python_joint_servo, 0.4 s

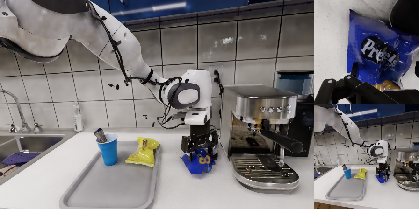R joints 3 52 -41 -98 43 133 91, 552 -366 42, -1 -2 -100, 50 -87 1, 87. Camera -3 -337 414, 94 22 -25, 21 -97 -7
arm.servo_j([0.052, 0.909, -0.717, -1.704, 0.743, 2.322, 1.582])
arm.gripper.move(0.087)

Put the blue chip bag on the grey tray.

arm.servo_j([-0.015, 0.838, -0.619, -1.749, 0.678, 2.365, 1.044])
